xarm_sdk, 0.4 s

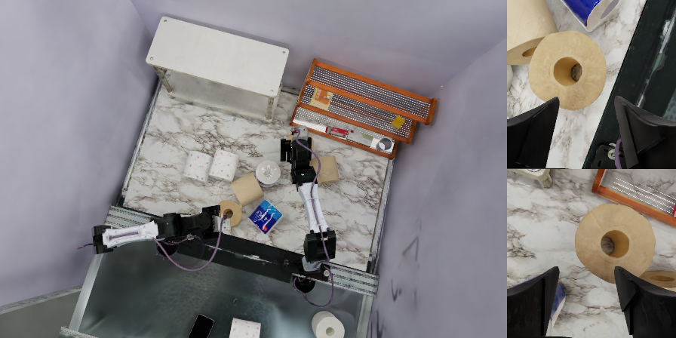R 460 -122 144, 69 22 -69, 31 -95 0, 70. L 95 97 145, 27 -66 -70, -94 -35 -2, 69. Camera 98 -43 1522, 17 4 -98, 25 -97 0
right.set_servo_cartesian([459.9, -121.9, 144.0, 180.0, -46.3, 18.0])
right.set_gripper_position(665)
left.set_servo_cartesian([95.2, 96.9, 145.1, -178.1, -45.7, -70.7])
left.set_gripper_position(651)

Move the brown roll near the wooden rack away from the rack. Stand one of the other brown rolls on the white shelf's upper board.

right.set_servo_cartesian([464.9, -121.2, 148.6, 180.2, -47.7, 17.1])
right.set_gripper_position(651)
left.set_servo_cartesian([95.7, 85.6, 150.9, -179.7, -48.7, -69.9])
